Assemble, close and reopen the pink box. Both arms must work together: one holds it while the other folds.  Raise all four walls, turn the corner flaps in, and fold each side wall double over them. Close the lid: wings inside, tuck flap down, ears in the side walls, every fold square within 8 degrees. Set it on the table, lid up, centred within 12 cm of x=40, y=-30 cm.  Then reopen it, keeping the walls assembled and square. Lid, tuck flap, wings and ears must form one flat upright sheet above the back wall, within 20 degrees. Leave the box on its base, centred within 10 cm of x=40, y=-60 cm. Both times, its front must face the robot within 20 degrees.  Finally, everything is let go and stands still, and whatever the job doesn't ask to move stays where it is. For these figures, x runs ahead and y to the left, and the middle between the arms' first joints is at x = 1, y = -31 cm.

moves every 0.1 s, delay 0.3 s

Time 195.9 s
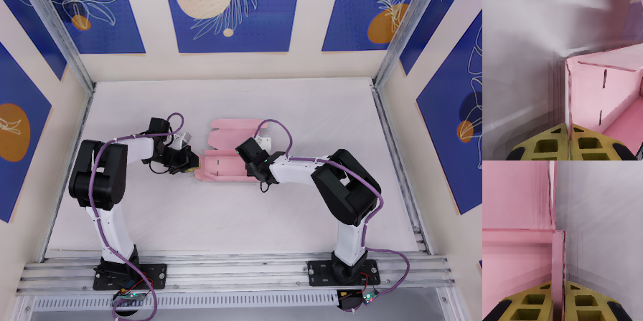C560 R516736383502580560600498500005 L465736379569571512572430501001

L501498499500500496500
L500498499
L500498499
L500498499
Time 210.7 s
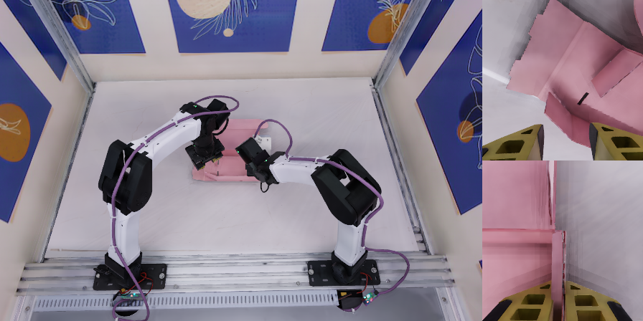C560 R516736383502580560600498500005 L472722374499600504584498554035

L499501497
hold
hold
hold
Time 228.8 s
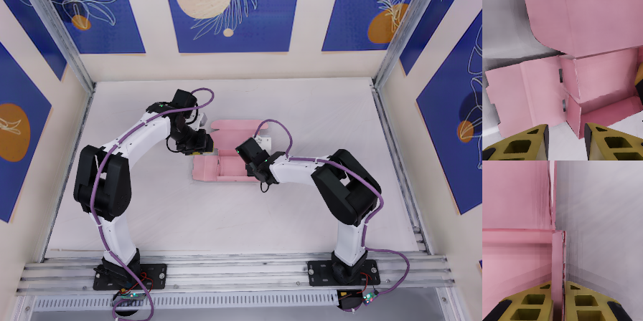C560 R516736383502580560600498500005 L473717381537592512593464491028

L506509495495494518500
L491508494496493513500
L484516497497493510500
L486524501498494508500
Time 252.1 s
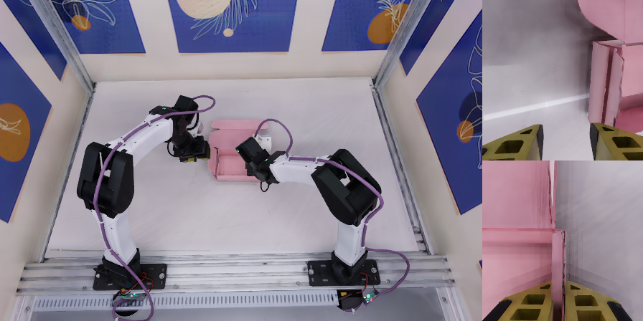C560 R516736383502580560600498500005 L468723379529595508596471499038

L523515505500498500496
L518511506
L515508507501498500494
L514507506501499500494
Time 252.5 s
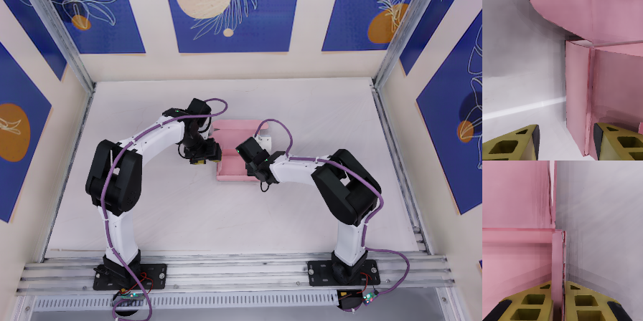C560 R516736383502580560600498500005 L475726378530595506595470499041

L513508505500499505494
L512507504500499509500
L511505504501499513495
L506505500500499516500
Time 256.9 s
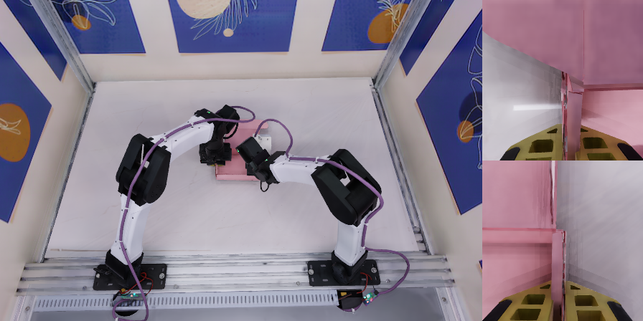C560 R516736384501580561600499499005 L479735380500600506600500500006

L501502500
hold
hold
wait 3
L500501501500500500516
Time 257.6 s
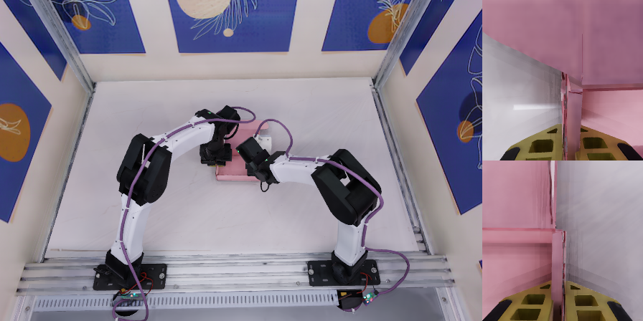C560 R516736383502580560600498499005 L479735380500600506600500500006

L500501500500500500516
L500500501500500500512
hold
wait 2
L498478499
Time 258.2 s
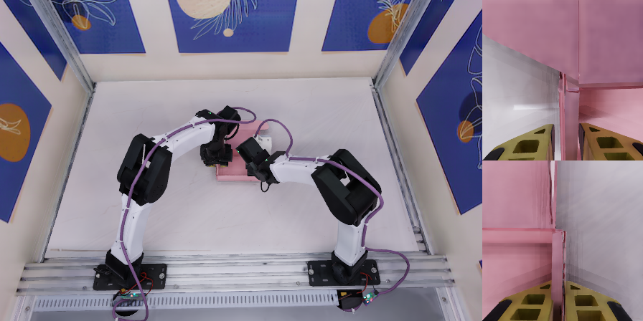C560 R516736383502580560600498499005 L480735380500600506600500499020

L498455497
L498458496
L495470492
L483482495496499495507
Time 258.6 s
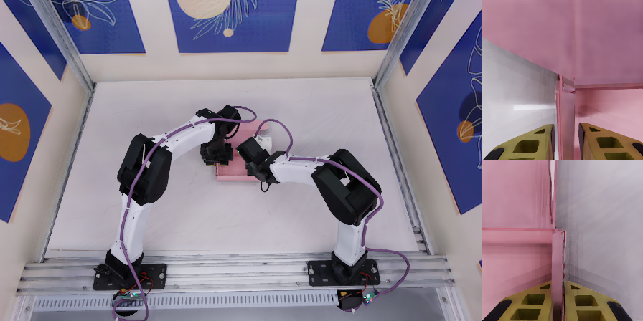C560 R516736383502580560600498499005 L480733381501600507600499499020

L477482505494499487507
L472480514494499480511
L467477520494498477508
L472475520495499475511
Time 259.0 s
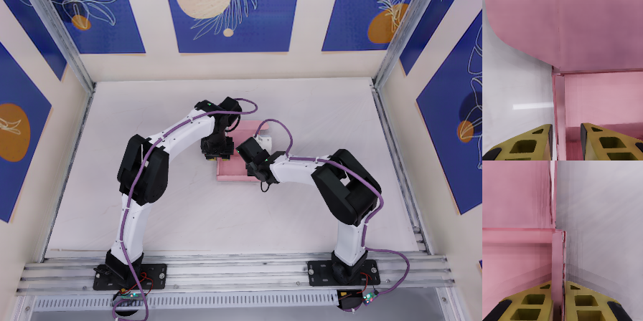C560 R516736383502580560600498499005 L481727382503600505600497499025

L480474518496502473507
L492482518496503472507
L498495516494503472500
L502508513491503474506
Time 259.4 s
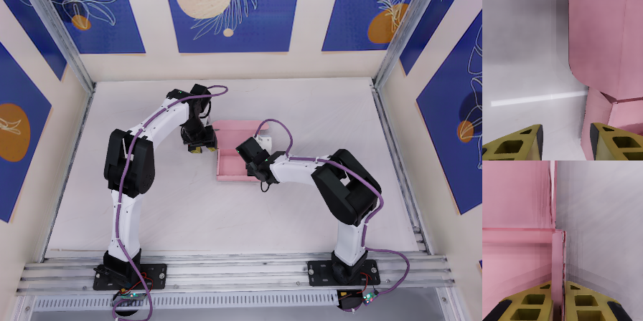C560 R516736383502580560600498499005 L469725390523597499597477505038

L504512509490502477500
L504506507492501480500
L503497502495501485500
L502494502496501487500
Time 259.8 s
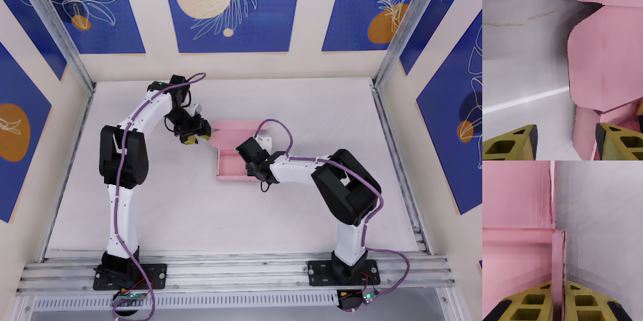C560 R516736383502580560600498499005 L467724398546589496589454505046

L501495502496500488500
L499499503495500488500
L497502502494499489500
L497501502494499489500
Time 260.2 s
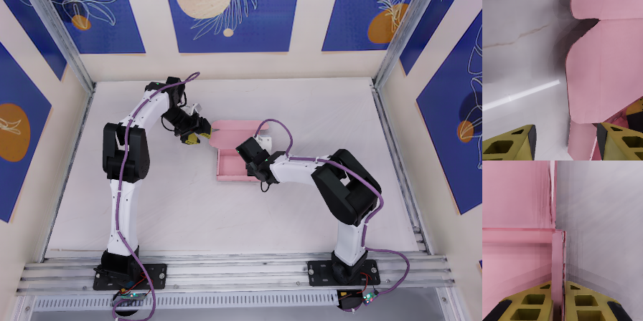C560 R516736383502580560600498499005 L468726401557582493582443505047

L497500502494499489500
L498497500495499491500
L498496497496499493500
L498495495496499495500
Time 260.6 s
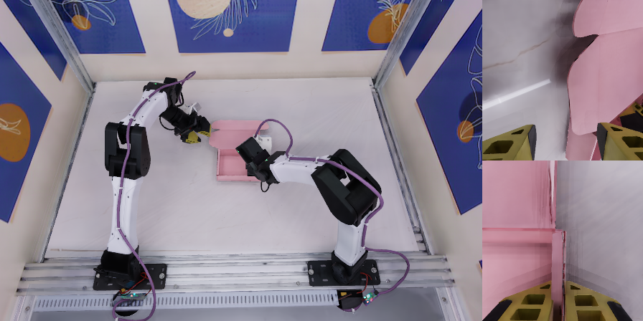C560 R516736383502580560600498499005 L468728403564577491577437507047

L498495495496499496500
L497496495496499497500
L497496495497499497500
L497497496497499497500
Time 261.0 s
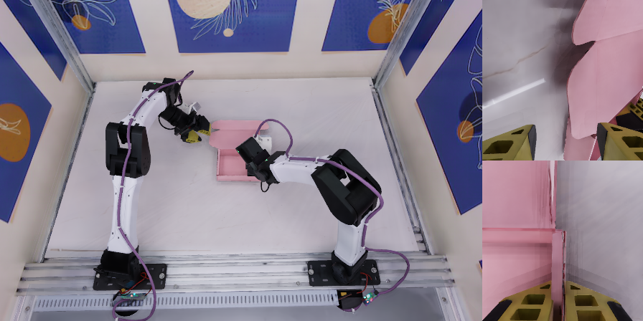C560 R516736383502580560600498499005 L468728404567574491575434507047

L498498497
L499499497
L500500498
hold
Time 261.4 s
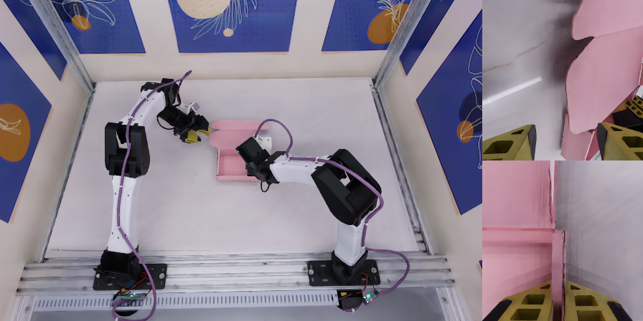C560 R516736383502580560600498499005 L468727404569572490573432509047

hold
hold
hold
L509505498498500501500
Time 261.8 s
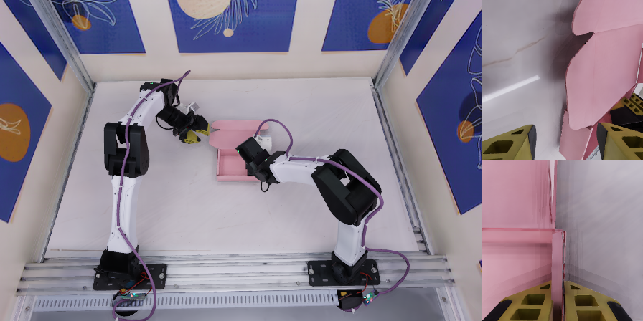C560 R516736383502580560600498499005 L468727403569571489572431510047

L517509497496499501500
L524510497496499501500
L528509498497499501500
L524507500
L522505503
L518505505
L518505506
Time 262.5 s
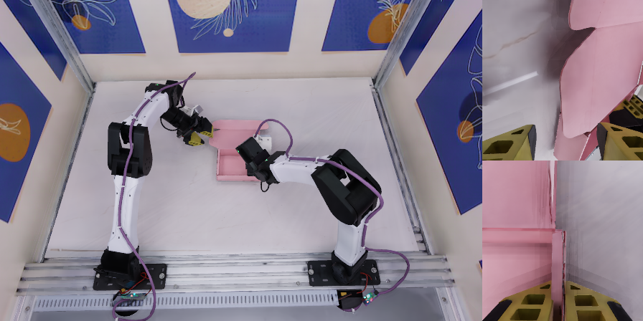C560 R516736383502580560600498499005 L472728401569571486573432513047

L516505505
L513500506502499500491
L509495507502499500491
L506495508502499500482
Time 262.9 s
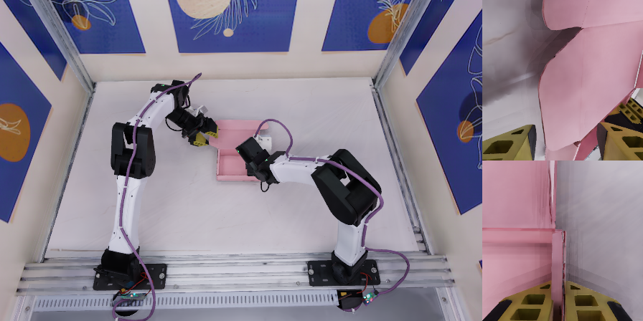C560 R516736383502580560600498499005 L476728401569571486573433514047

L505496507502499500482
L504499503500500501482
L502501501499500501484
L502501501500499501489
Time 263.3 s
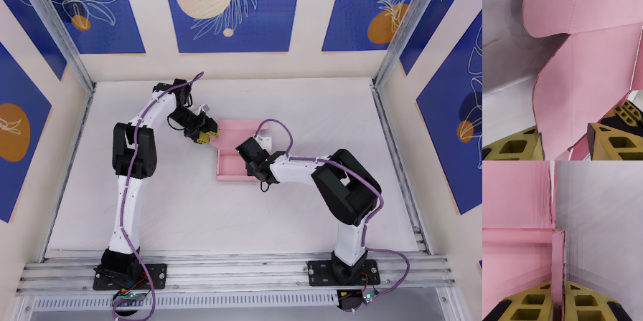C560 R516736383502580560600498499005 L477727403569571487572432512028

L503501500
L504501500
L504501500
L503501501
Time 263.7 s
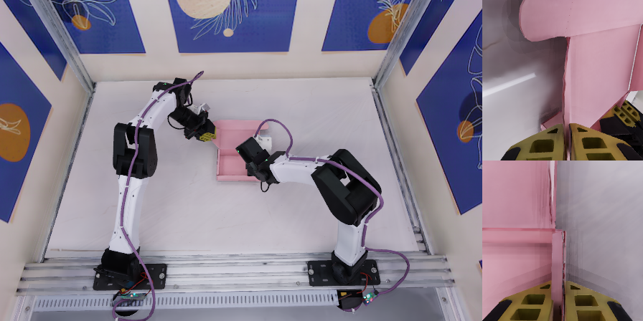C560 R516736383502580560600498499005 L477727403569571487572432513005

L502501501
L502500501
L502499502
L502498502
L502497502
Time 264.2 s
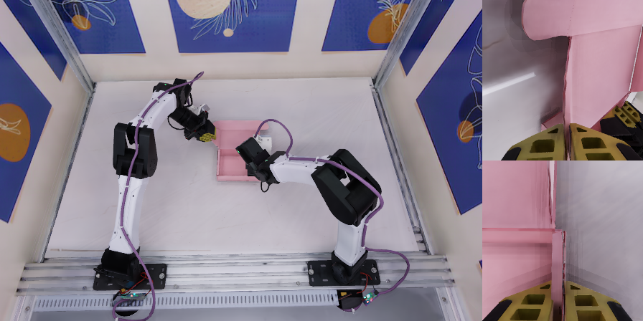C560 R516736383502580560600498499005 L477728403569571487573433514005

L501497502
L500497502
L499497502
L499497501
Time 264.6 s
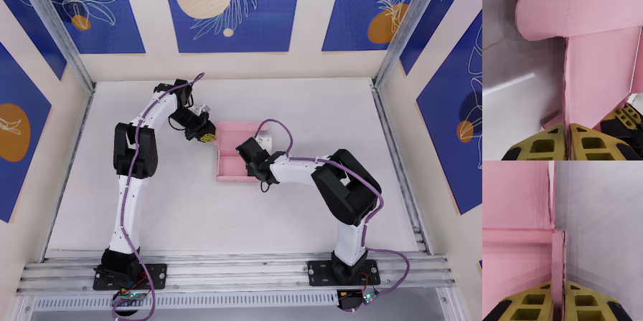C560 R516736383502580560600498499005 L478728403569571487573433514005

L499497501501500500496
L499497501
L499497501
L499497501
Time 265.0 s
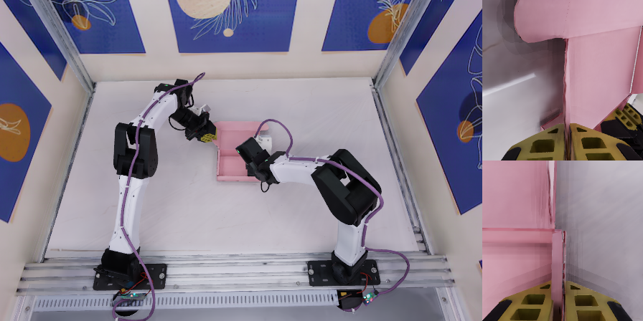C560 R516736383502580560600498499005 L478728403569571487573433514003

L499497501
L500496500507502505507
L501495499512503510500
L501493499517503515500
L501493499519502517500
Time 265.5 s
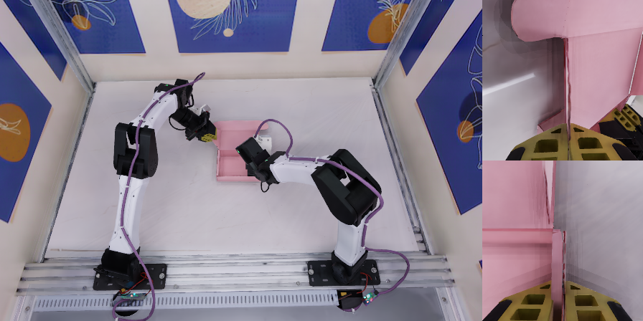C560 R516736383502580560600498500005 L478728403569572487573433515001

L501494499519501518500
L501497500519500518500
L500499501519498518500
L500499501519497518500
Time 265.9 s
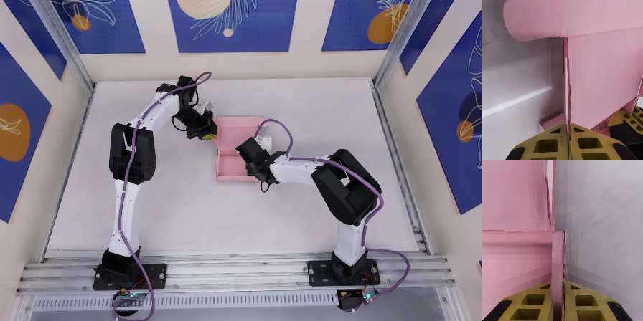C560 R516736383502580560600498500005 L478725402558581498581442502001

L500499501519496518500
L500499500519496518500
L499500499519495518500
L499500499519494518500
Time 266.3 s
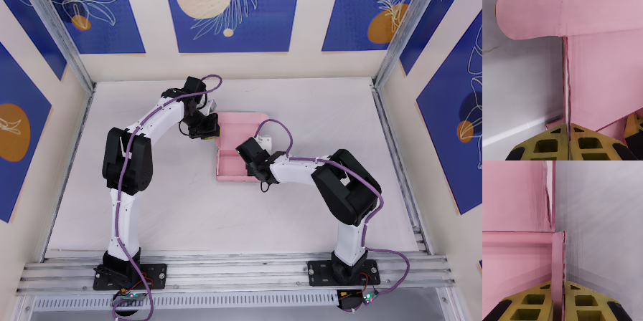C560 R516736383502580560600498500005 L479722401544589515590457492001

L499500499519493518500
L499501499519492518500
L499501499519491518500
L498501499520491517500
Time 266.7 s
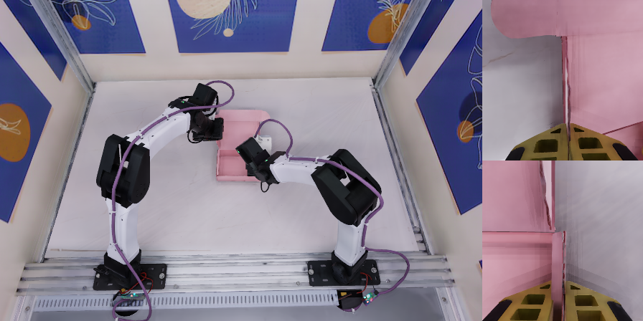C560 R516736383502580560600498500005 L480720400527590533596475489001

L498501498520490517500
R499499502 L498500498521489516500
R499499502 L497501500515491512500
R499499502 L496503502509494508500
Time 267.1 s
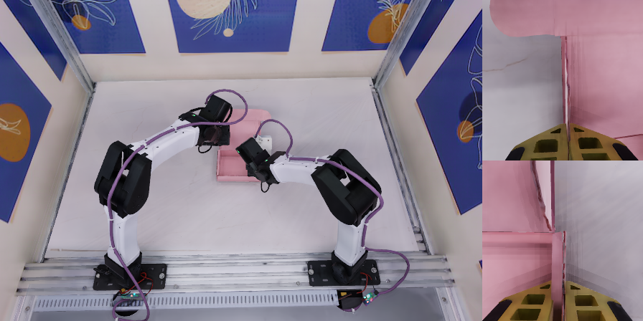C560 R516737383502580559600498499005 L481719398511585551599492493001

R498499501 L495504503505497505500
R498499501 L495505503503497504500
R498499501 L495505503503498503500
R499499502 L495505503503498503500
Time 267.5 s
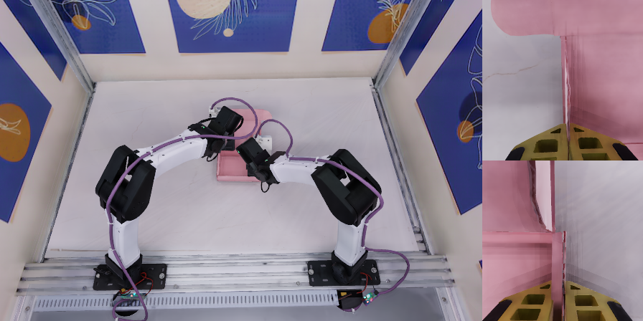C560 R516737383502580560600498499005 L482718397499579562600502498001

L496505502502498503500
L496504502502499503500
L496504501501499503500
L497504501
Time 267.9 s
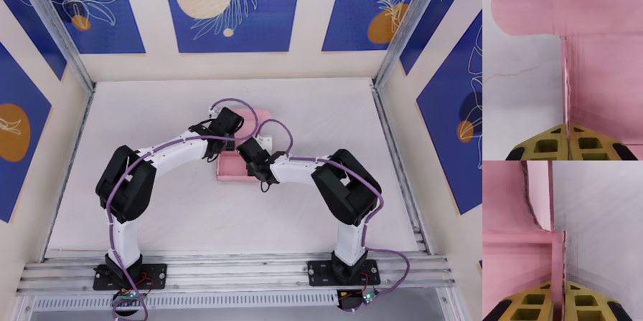C560 R516736383502580560600498499005 L481718397498578563600502500001

L497504500
L497504500
L497504500
L498504499
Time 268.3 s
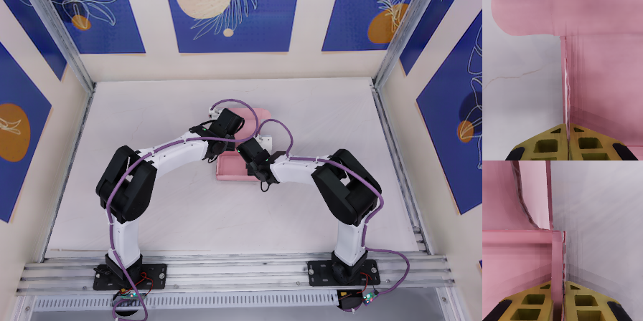C560 R516736384502580560600499498005 L481718398497576565600503501001

L499504499
L499504499
R500501498 L499504499
R500501498 L499504499
R501501498 L499504499498501501524
R501501498 L499504499498501501524
R501502498 L501502498499500499514
R501502498 L503497499500499497500
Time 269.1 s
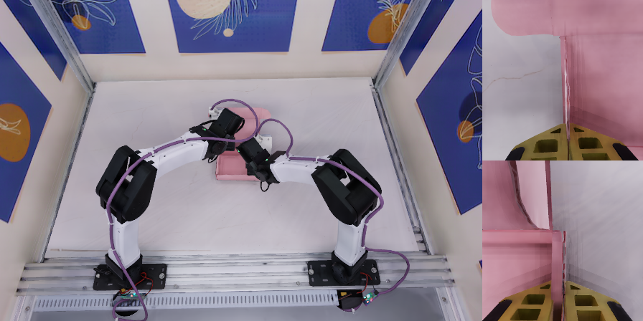C560 R516736384502580561600499499005 L481718398496576565600505501006

R501502498 L504496500500499496500
R501502498 L503496500500499496500
R501501498 L503496500500499496500
R500501499 L504496500500499496500
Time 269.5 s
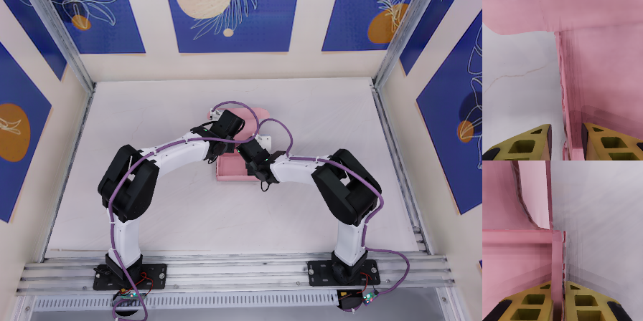C560 R516736384502580561600497501005 L480720397494577564600508499024

L505472496501499496500
L506448492500500497500
L505448494501500497500
L506453497503501496500
L504471495503501497500
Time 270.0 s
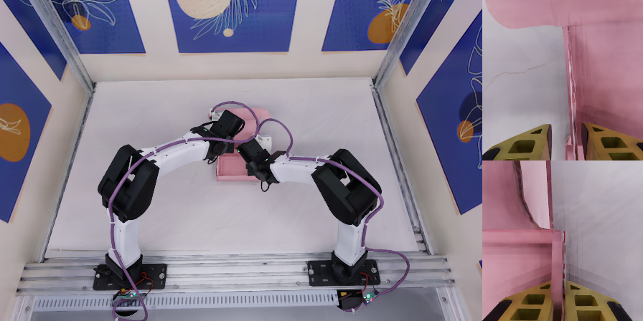C560 R516736384502580560600498500005 L479720397493578562600509500024

L503485496
L504487498
L505486499502501498500
L505486500502501497500
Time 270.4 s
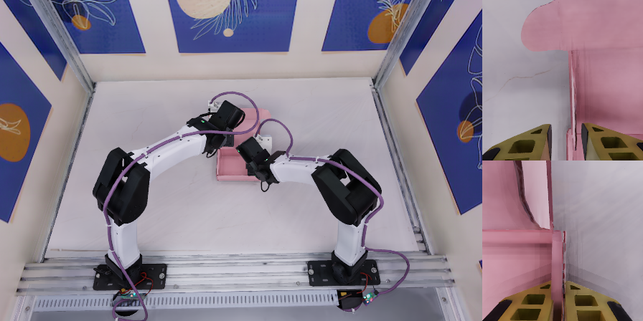C560 R516736384502580560600498499005 L480711396494578563600507501024

L504486501503500497500
L503488502503500497500
L503493502
L502498502
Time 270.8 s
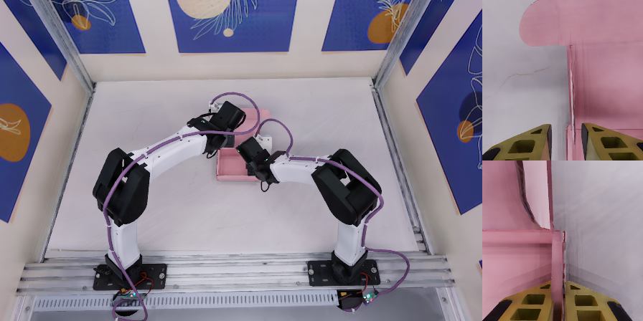C560 R516736384502580560600498499005 L480710395494578563600507500024

L502501501
L501502501
L501501501
L501502501
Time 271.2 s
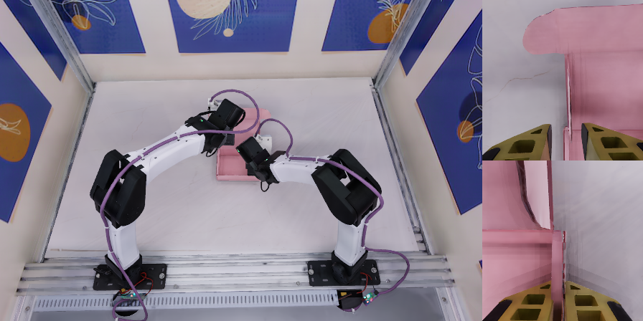C560 R516736384502580560600498499005 L481707395495577564600506501024

L501501501
hold
L501501501
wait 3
L495499504501506495500
L490497506502512491500
L485495507503517488505
L479491511504519486505
L484489513505521485506
L489490510506524485500
L492492508506525485500
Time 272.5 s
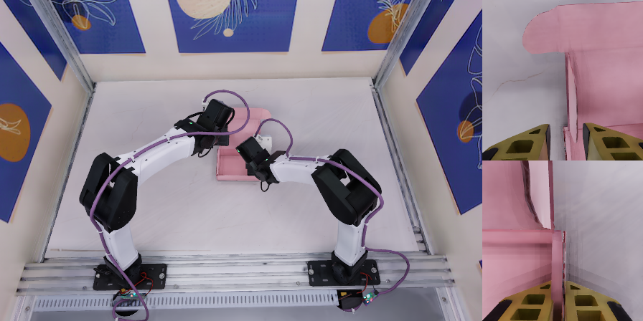C560 R516736384502580560600498499005 L478707396508576564600496492027

L492491507506526485500
L492489506507526484505
L492488505507527484505
L497492505507527483505
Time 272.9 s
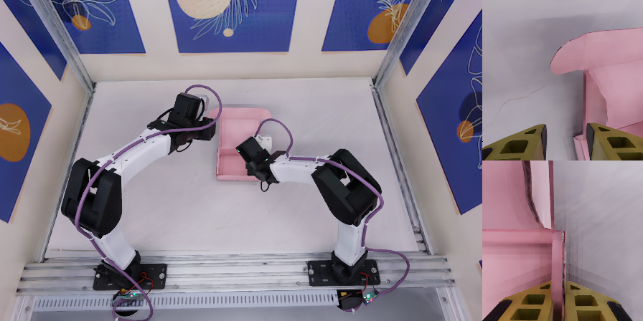C560 R516736384502580560600498499005 L471705400530571564595481476031

L502495506508527483500
L506502507507528483500
L507510508505528483500
L506509505504521488500
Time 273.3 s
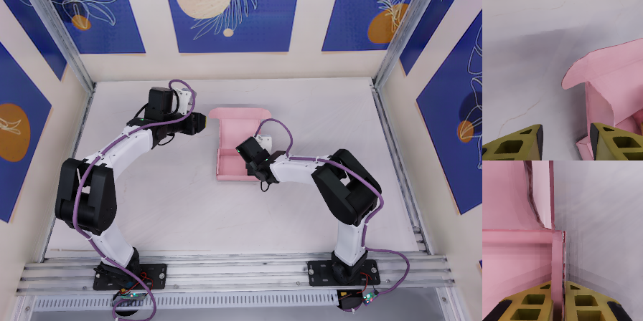C560 R516736384502580560600498499005 L466700404553561560585468457037

L504500506506519488500
L504494507507518488500
L501496510507518488500
L498503509505517489505
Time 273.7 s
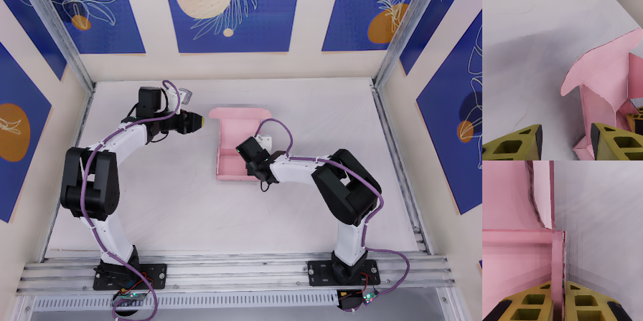C560 R516736384502580560600498499005 L466704406571551548570458442038

L498505506504516489505
L498504505504517488500
L498503503504514490500
L498504501503510493500
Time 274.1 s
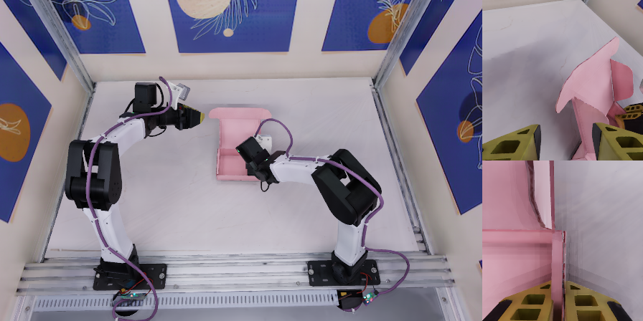C560 R516736384502580560600498499005 L467702410582541540556455431041

L498504498502507496500
L498504498501505497500
L497506500501504498500
L496507500500503498500
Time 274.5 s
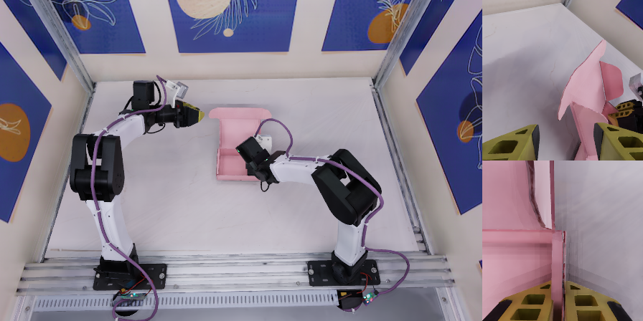C560 R516736384502580560600498499005 L467702411588533533546452425042

L496507500
L496505500
L498502500
hold
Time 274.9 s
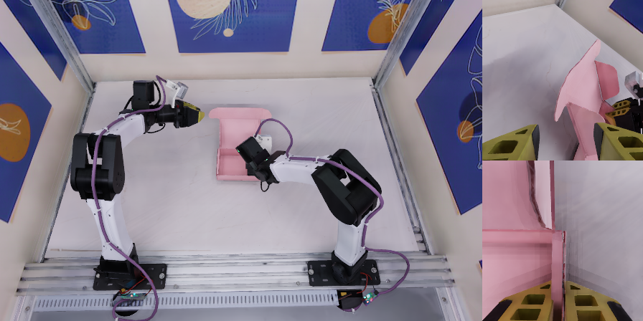C560 R516736384502580560600498499005 L467702411590531531543453423042

hold
hold
hold
L506502502501499500500
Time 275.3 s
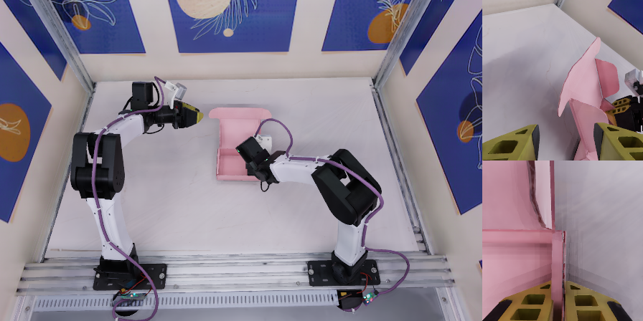C560 R516736384502580560600498499005 L467702411590531530542452423042

L512504503502498500500
L517506505
L519511505
L519515503496498501500
L517515503496497502500
